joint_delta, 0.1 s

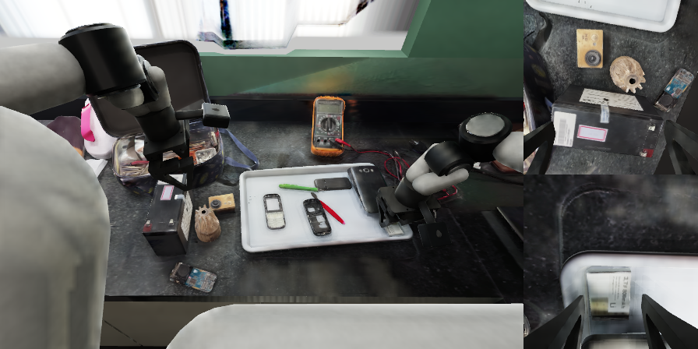R joints -27 69 -34 -115 -55 -66 -59, 397 -245 23, 1 0 -100, -13 99 0, 46. L joints -48 78 -41 -140 13 61 -69, 413 201 177, 1 -17 -99, -97 -25 4, 89. Torso joints 688. Base. Camera 66 59 523, 69 -1 -72, 0 -100 1

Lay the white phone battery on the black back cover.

R505494503502492499504501 L500500500500500500500501 B500500500
